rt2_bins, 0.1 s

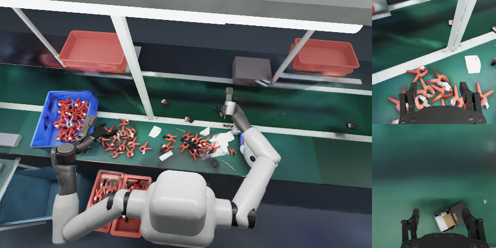R 644 -225 51, 49 -2 -87, -4 -100 0, 72. L 365 432 218, 75 -32 -58, -38 -92 1, 72. Camera 28 -7 1130, 40 2 -92, 9 -100 2

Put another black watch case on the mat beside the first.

0 135 129 123 128 128 128 0 128 128 128 128 128 128 0
